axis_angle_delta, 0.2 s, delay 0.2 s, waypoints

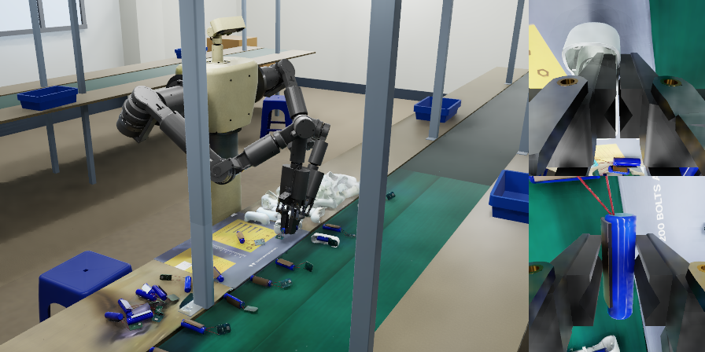R 411 -170 91, -4 -15 -99, -99 17 1, 19. L 369 -70 52, -8 -46 -88, 98 -22 2, 2. Camera 1247 -1539 854, -53 78 -34, 83 56 0

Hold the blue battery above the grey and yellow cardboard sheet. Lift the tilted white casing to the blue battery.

right position: 0.0 -0.2 -0.1; rotation: -0.52 -0.42 0.74 0.2; gripper: 0.8
left position: -0.1 -0.1 -2.1; rotation: 0.36 0.37 0.86 3.0; gripper: 1.5
